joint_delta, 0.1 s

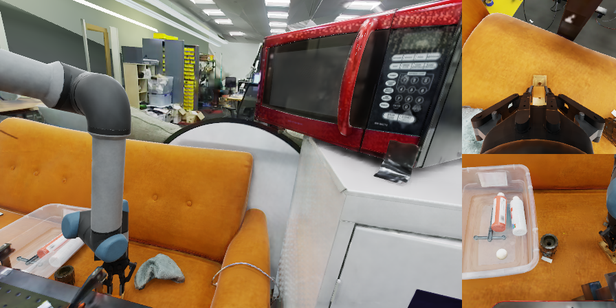R joints -205 19 79 -172 -108 -227, 370 -108 58, -37 -17 -91, -42 91 0, 24. Camera -121 -559 788, 93 17 -34, 21 -98 8

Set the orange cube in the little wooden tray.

R498518482504499499476
